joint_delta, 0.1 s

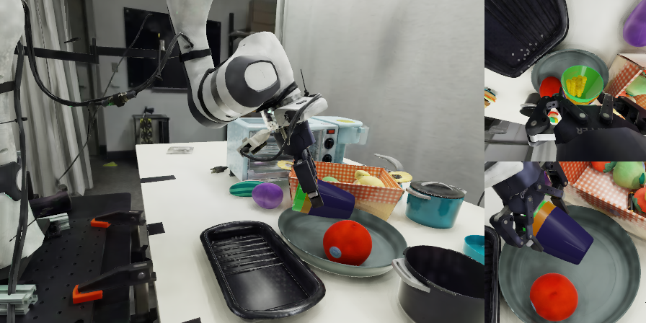R joints 41 28 -41 -140 -12 184 55, 567 -40 92, 36 -25 -90, 58 81 1, 77. Camera 214 -467 317, 37 89 -28, 93 -37 4

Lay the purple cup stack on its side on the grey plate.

R463554540520508534509460
